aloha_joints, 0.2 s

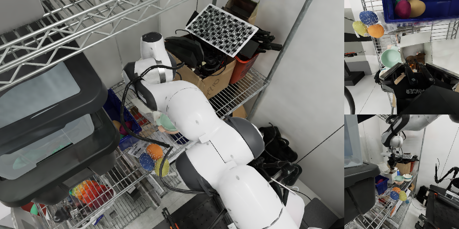R joints 8 57 -23 -61 21 114 74, 772 -82 187, 1 0 -100, 100 1 1, 25. Camera 181 236 1098, 44 -30 -85, -56 -83 1
[0.133, 0.994, -0.407, -1.066, 0.373, 1.996, 1.295, 0.28]

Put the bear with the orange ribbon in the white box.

[0.128, 1.031, -0.405, -1.005, 0.374, 1.981, 1.303, 0.07]
